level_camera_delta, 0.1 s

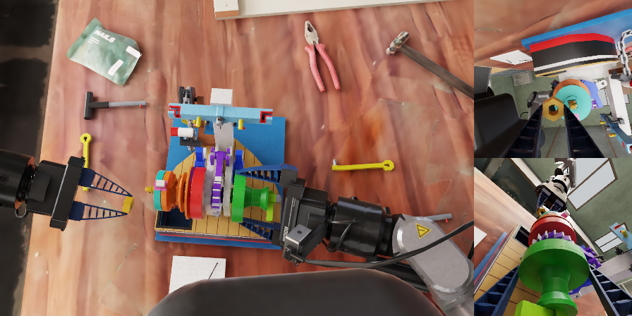R 9 639 181, -95 16 28, 6 -76 65, 90. L -199 647 171, 91 40 -13, 22 -19 96, 28. Camera 775, 0 93 37, 100 0 0

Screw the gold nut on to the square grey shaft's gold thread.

R500500500500500500484 L502493517478488494485
